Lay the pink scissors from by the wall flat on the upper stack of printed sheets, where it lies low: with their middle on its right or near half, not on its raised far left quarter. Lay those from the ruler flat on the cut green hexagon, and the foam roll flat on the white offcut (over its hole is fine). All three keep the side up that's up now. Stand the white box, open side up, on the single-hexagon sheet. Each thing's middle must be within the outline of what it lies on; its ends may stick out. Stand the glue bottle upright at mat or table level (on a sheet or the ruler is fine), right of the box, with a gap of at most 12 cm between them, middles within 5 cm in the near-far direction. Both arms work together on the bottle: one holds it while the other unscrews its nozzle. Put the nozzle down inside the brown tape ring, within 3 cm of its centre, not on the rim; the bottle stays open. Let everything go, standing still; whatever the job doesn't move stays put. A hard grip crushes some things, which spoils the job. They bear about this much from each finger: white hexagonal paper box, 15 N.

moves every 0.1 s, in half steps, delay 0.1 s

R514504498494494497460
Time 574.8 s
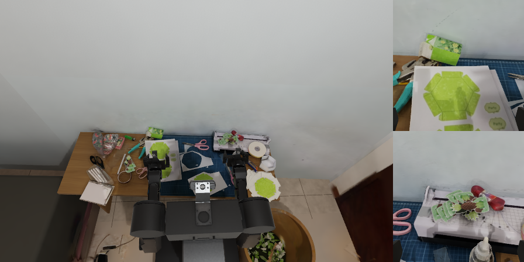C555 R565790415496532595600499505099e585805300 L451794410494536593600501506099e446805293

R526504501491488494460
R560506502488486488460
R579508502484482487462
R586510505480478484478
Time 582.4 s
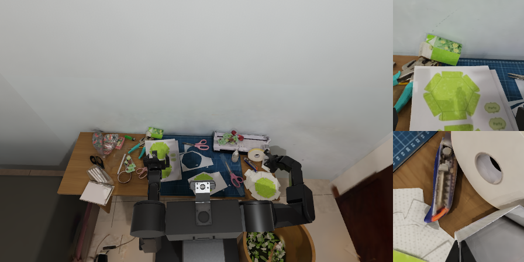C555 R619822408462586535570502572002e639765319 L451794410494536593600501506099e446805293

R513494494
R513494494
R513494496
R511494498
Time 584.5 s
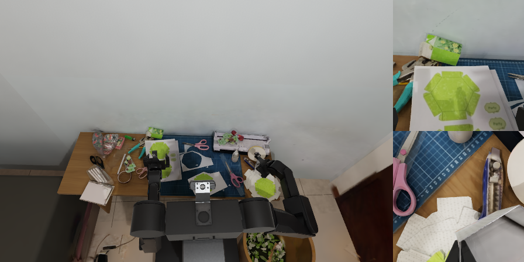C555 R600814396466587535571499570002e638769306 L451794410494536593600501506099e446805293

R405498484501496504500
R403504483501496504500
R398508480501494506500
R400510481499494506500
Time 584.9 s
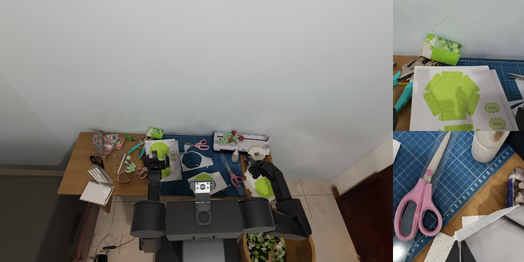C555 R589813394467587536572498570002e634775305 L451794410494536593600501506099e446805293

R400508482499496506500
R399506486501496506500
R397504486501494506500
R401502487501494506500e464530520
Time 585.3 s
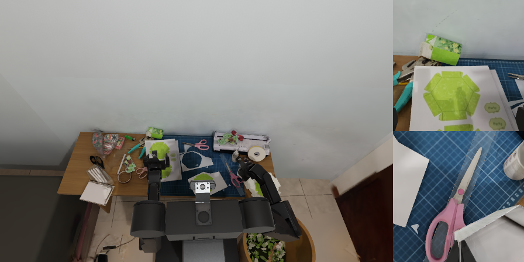C555 R572816390467588535571499570002e626783306 L451794410494536593600501506099e446805293

R400498491501496506500e465528524
R404496491501494504500
R396496492503494507500
R396498490503496507500
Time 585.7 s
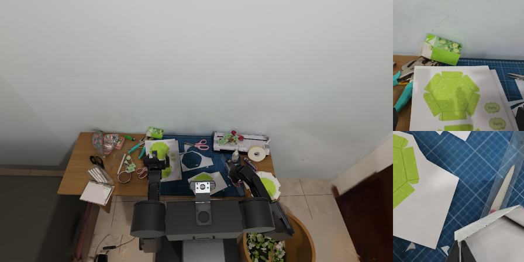C555 R557818389467588535571499570002e619788309 L451794410494536593600501506099e446805293

R398496490501496508500e450530528
R400494491501494506500e454524533
R406494494504494503500
R398496490501496506500
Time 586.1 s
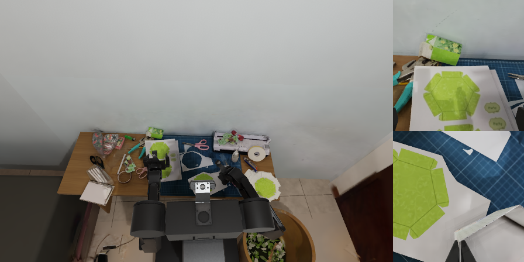C555 R543819387468588536572498570002e610794312 L451794410494536593600501506099e446805293

R395496486499494508500
R400494489501494506500e444522531
R406496494501496504500e447518533
R404500491501494504500
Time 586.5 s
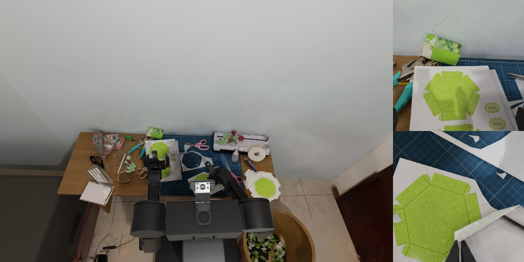C555 R529819385466587535571499570002e600799314 L451794410494536593600501506099e446805293

R400500489499496506500
R407506488
R419514490
R432520494
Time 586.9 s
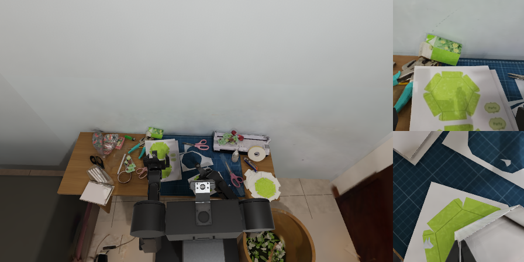C555 R513820383465587536571500570002e589802317 L451794410494536593600501506099e446805293

R444524494e470504519
R456516494e480500519
R468516498
R475516502
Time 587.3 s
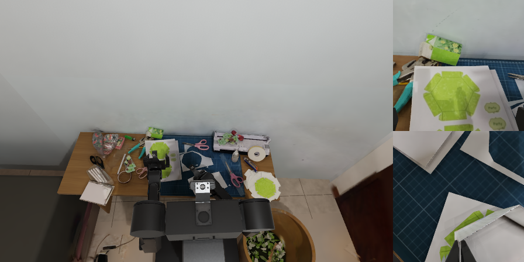C555 R508824382465587535571500571002e586803318 L451794410494536593600501506099e446805293

R476518498
R474516496
R474516496
R476516496
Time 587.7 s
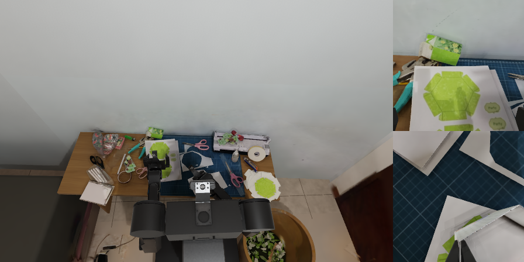C555 R507827383465587536571500570002e585803318 L451794410494536593600501506099e446805293

R478516496
R481514495
R481508493
R481504493
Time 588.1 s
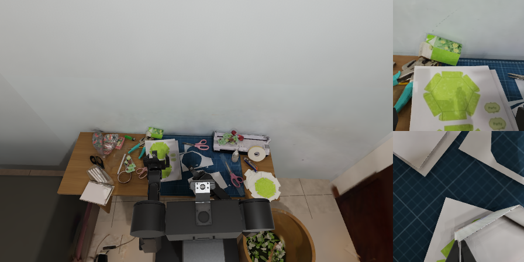C555 R507829383465587536571500570002e585803318 L451794410494536593600501506099e446805293

R479504492
R481504493
R481502493
R481502493
R483500495
R490500496
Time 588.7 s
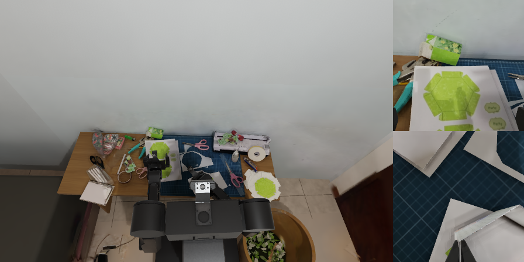C555 R505829382464587535570501571002e584803318 L451794410494536593600501506099e446805293

hold
hold
hold
R500500500500500500520 L507496495501508508460
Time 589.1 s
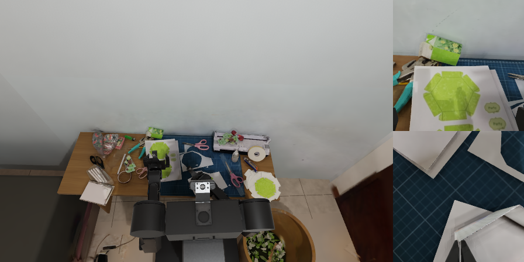C555 R505829382464587535570501571002e584803318 L451794410494536593600501506099e445805292

R500500500500500500520 L514490490502516514460
R499494504500500500512 L517484487502524525468
R499490504 L520482479501528529488
R499478506 L524482478501530529500
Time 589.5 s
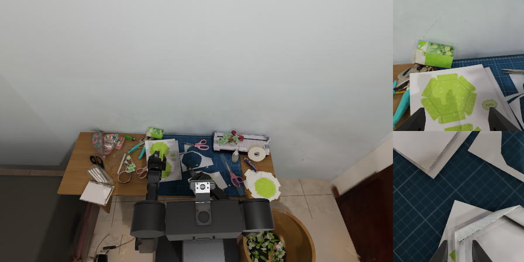C555 R505829382464587534570501571021e584803319 L455792408503535593599514491052e438803292

R499468506 L524480478501530529500
R499452508 L524482480501528529500
R496436510505500505500 L524480480503528529500
R508428514509502506500 L526480480503530527500
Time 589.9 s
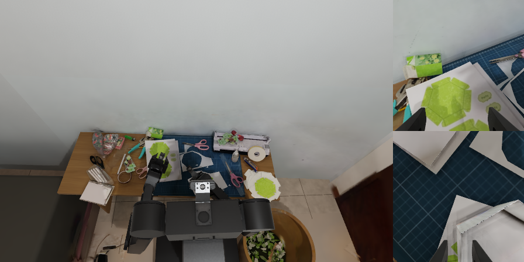C555 R505825381466588532570501572021e583803319 L461789404515537592590533472052e426798292

R520424516513506508500 L523476482503530527500
R547436524518512511540e547488498 L523476484503528527500
R570452530524514512540e568486485 L524470488504528525500
R571480523518510503540 L517476493503518517500
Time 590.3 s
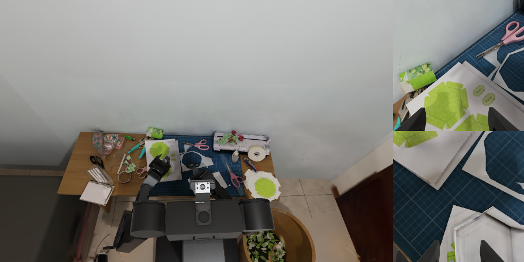C555 R509813384460581544573499568054e587802319 L465787400526541587575548455052e417793294

R574492519515512505533 L513478494505516515500
R572492519518514511522 L520484489503520517500
R588496519517516507509 L516482489502520521500
R594498522519518507500 L516476491505520519500
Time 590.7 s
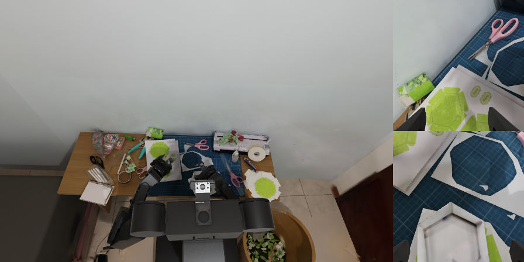C555 R521813389460573556579496561087e597800313 L468785399531544584563556447052e411789298

R585492525521516510500 L520476489505522519500
R586496519517516507500 L518480491503520519500
R586498521519516507500 L518478491503520517500
R587500523521516510500 L518480489503522519500
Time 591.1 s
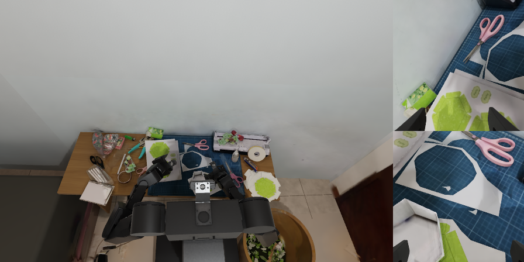C555 R532812393460561568584495554087e606797305 L472782397537547580550563440052e406785303

R588506521517516505500 L516482489503522519500
R592514522516516503500 L516480491503520519500
R589516524517516507500 L518480489503520519500
R590520522515516505500 L518480489505520517500
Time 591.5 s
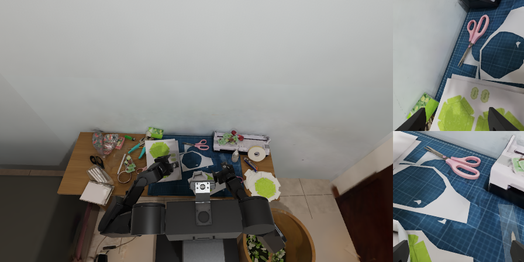C555 R545810397462545581589496545087e612794298 L475780395541552575533568434052e402781309

R592522522513518504500 L516480489505520517500
R589518524515518507500 L517484487503522519500
R590518522515516505500 L516480491503520519500
R584520519513514504500 L514482492503518519500
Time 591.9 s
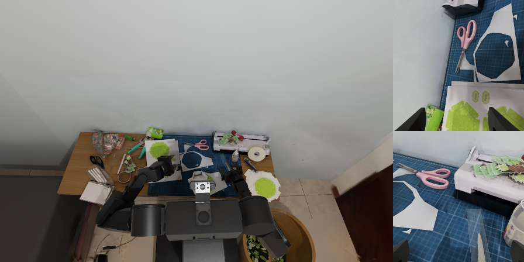C555 R560813402469529590594498533087e614792293 L479778392545557568512572432052e399776316

R576518517511514504500 L514484492503518517500
R566514516510512502500 L512486492504516513500
R557510512508510501500 L507488493502512511500
R545508508504508501500 L505492493501508508500
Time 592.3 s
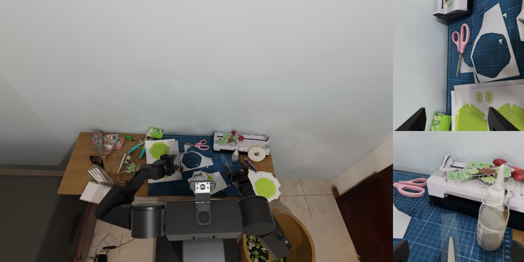C555 R570815405474520594596500527087e615791291 L482776390547561564499573431052e398772323

R541506507504506501500 L505492495503508509500
R535502506504504501500 L505492495503508509500
R537504507502506498500 L505492495503508507500
R535500506504506499500 L505490495501508506500
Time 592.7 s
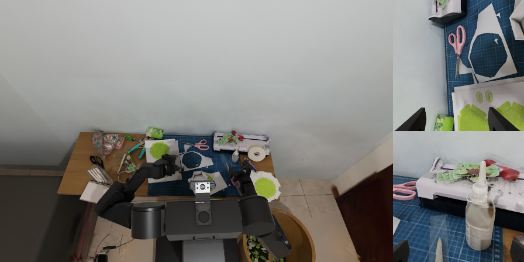C555 R573816406476517596597501524087e615791291 L483775390547563563492573432052e398771326

R535500506504506499500 L503494494501508506500
R533502506504506501500 L500492498503506507500
R530500505 L498496498501504506500
R524498504 L498496498
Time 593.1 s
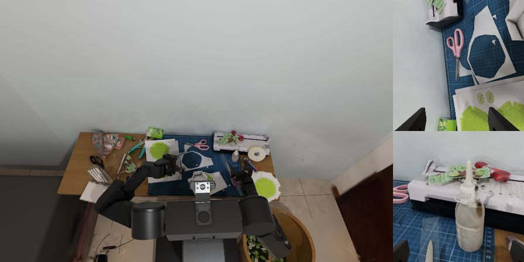C555 R576817407478514596597502522087e615791291 L484774389547564560487573432052e398769328

R517496505 L498496500
R518494503
R518494503
R514494502
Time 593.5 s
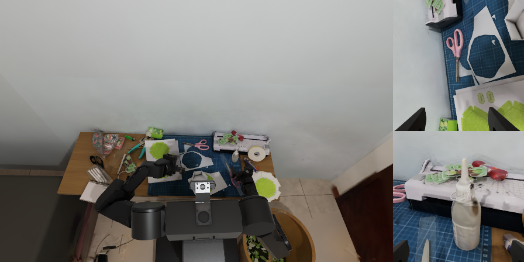C555 R577817407478514597598502522087e615791291 L484774389547564560487573433052e398769329

R510496502
R504498501
hold
hold
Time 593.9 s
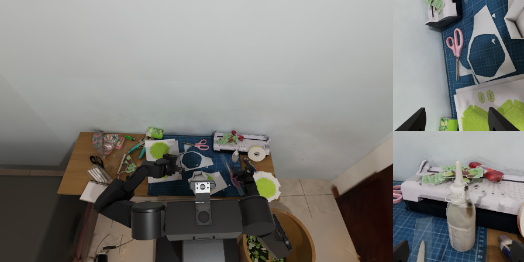C555 R579817407479514597598501521087e616790291 L484774389547564560486573433052e398768329

hold
R498508512
R496516524
R490530543
R480532557
R472536558
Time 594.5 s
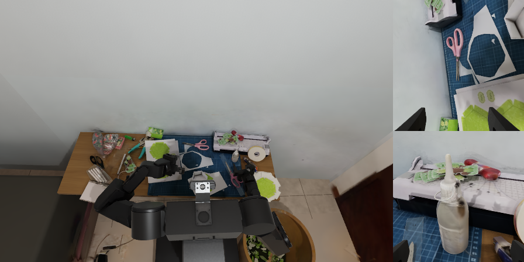C555 R581819412480514597598499521087e615791295 L484774389547564560486573433052e398768329

R469536547
R471532536
R476522530
R475516528
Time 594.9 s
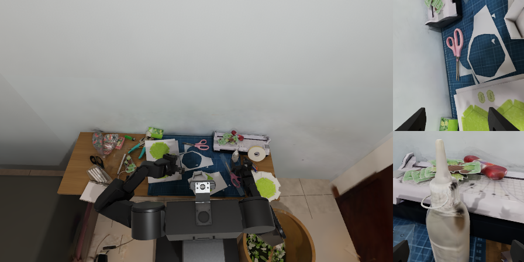C555 R579825421480514597598500520087e612794305 L484774389547564560486573433052e398768329

R474512524
R472510521
R473508516
R473508516
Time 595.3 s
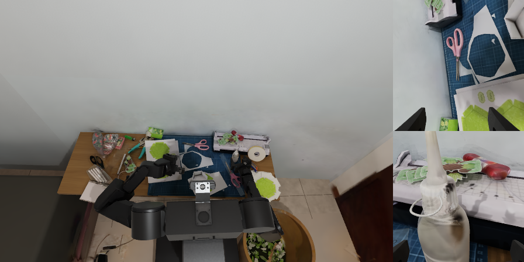C555 R579826425480515597598500520087e611794308 L484774389547564560486573433052e398768329

R473506516
R473506518
R473504516
R474504510
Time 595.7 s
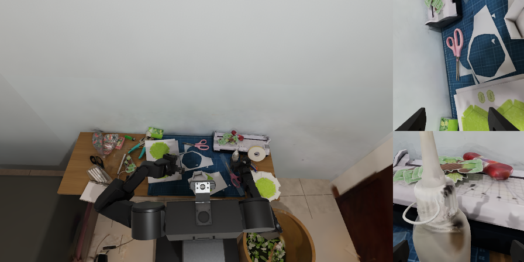C555 R578827427480515597598500520087e610794310 L484774389547564560486573433052e398768329

R475504506
R473504503
R473502503
R473500503
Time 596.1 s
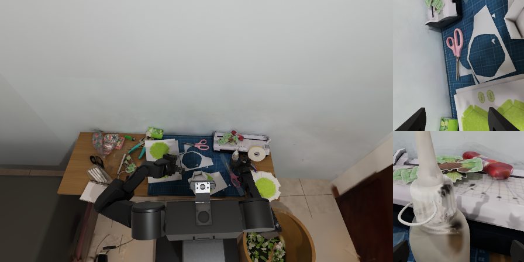C555 R578828427481515597598500520087e609795311 L484774389547564560486573433052e398768329

R475500504
R481500505
R491500503
hold
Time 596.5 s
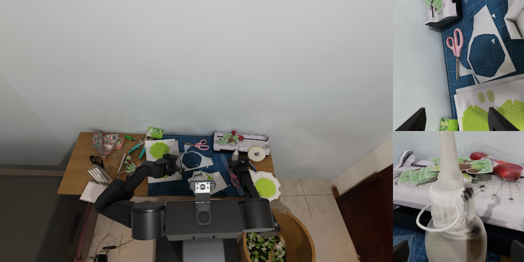C555 R575827428479514597598501521087e608795312 L484774389547564560486573433052e398768329

hold
hold
R498500500500500500460
R500500500500500500460
R500500500500500500460
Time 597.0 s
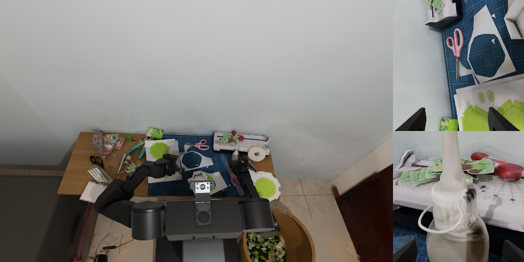C555 R575828428479514597598501521053e608795312 L484774389547564560486573433052e398768329

R500500500500500500460
R500500500500500500460
R500500500500500500460
R500500500500500500460
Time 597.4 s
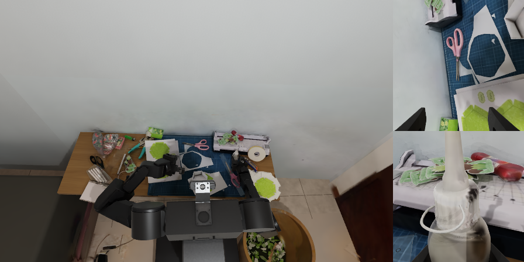C555 R575828428479514597598501521041e608795312 L484774389547564560486573433052e398768329

hold
R502496498
R506490499
R506478499 L508500499501506504500
R511470498 L514500498502512511500
R501456496504498499490 L527498499501518516500
R493452493507496497490 L537498498501522520500
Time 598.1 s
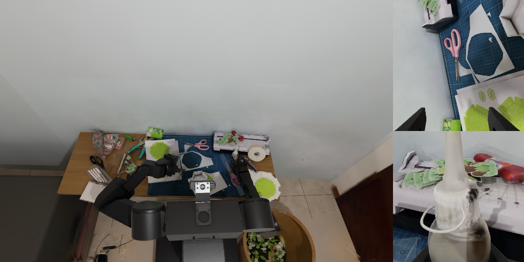C555 R573825428478515596597501522041e608795312 L485774387546568557474572435052e399766334

R477452482507490493490 L546500502501526520500
R462452473508486487490 L549502500501528520500
R474464477508490491490 L532502504500516512500
R464470473508486491490 L530500503498514510500
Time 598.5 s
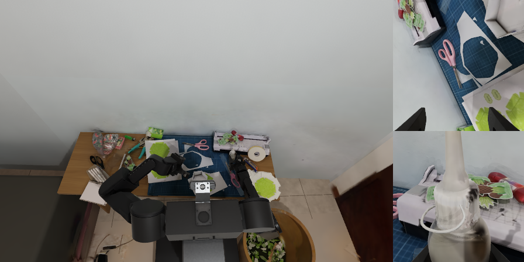C555 R566818425472513595596496528041e609795310 L492773387545574551454568442052e403761346

R457474468508484487490 L529506499497518516500
R450470463508482487490 L536500504501518516500
R446472462508480487490 L536500502500518514500
R446472462511478486490 L536504500499520516500e529452558
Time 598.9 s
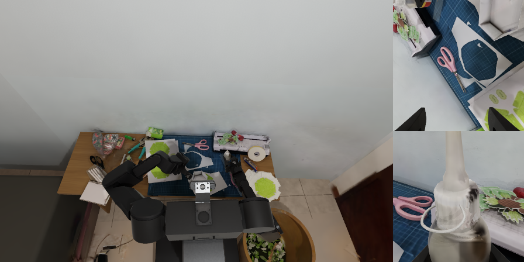C555 R556814420463511592591486538041e610795309 L496774386541579545440561448052e407754355

R448474462509480485490 L534502502499518516500e527444557
R446478460508482487490 L532498504501518518500
R442478459510480488490 L535502500499520516500
R444482460508480487490 L536504500499520516500
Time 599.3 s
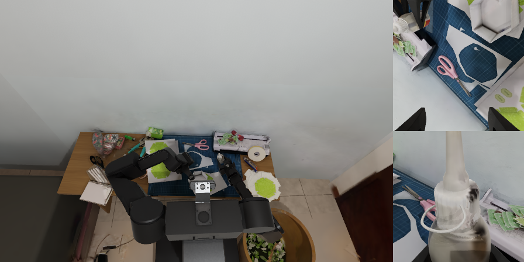C555 R545811415454510588585476547041e610794309 L500774385537583541428554456052e411746363

R444482460508480487490 L534508504500516514500e537452545
R444482460509480485490 L533512508502514513500e538454541
R445484464508482487490 L527512509502512513500
R451484467508482489490 L529520509499508508500
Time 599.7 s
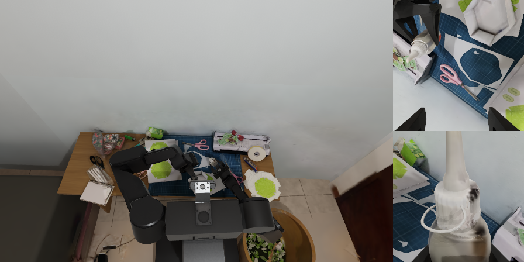C555 R531810406442511581574465558041e610794310 L506776385533587536417545466052e417739371

R458484472508484491490 L525524510499504504500
R465480480507488493490e495502503 L520524512500502502500
R472480487507490495490e495502503 L520524503e516492511
R481482491507494497490 L520520501496502501500e514482513
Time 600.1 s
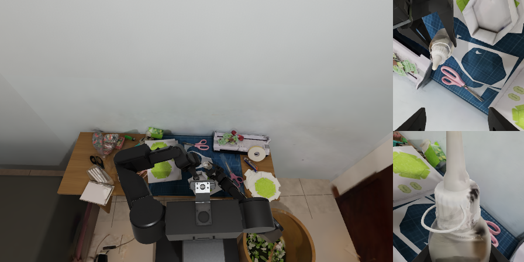C555 R525810402436513576566459563041e610795310 L508779387532588536416544468052e421739373

R479482492504494499490 L510514504
R479480492504494501490 L512508510
R481478495506496501490 L515512507
R481480493506496499490 L513514504e509492508
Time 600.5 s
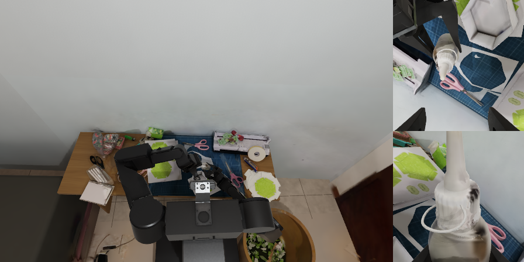C555 R522810400434514574563456565041e609795311 L509781388530588535414542469052e422737374

R481482493504496499490 L516516503e509490508
R483482493504494501490 L508514503
R487480496504496501490 L508506510
R492482499 L509502508
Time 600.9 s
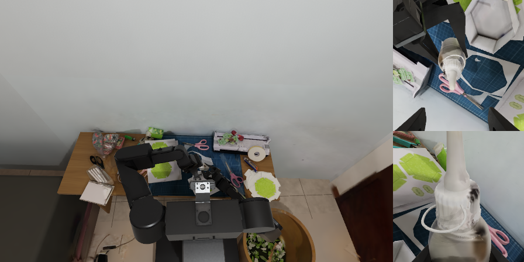C555 R519810399432514572560454566041e609795312 L510784388531589535415542469052e423736375

R494482499 L510502504
R496482501 L510502502
R496484501 L510502502
R496486501 L510502502
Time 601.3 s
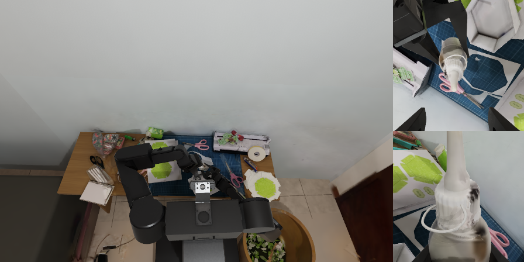C555 R519808399432513572560454565041e608795312 L510784388531589535415542469052e423736375

R498494500 L510502502
L506500503
hold
hold
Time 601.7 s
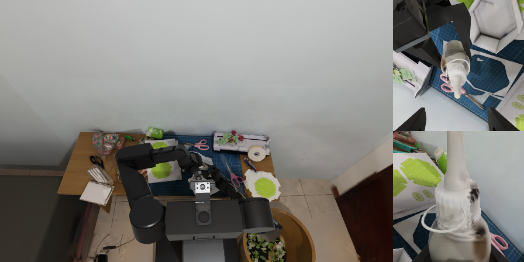C555 R518807399432513572560454565041e608795312 L511784389531589535415542469052e424736375

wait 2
L506510499
L510522500
L517536497
L517542497
L511530498e508506501
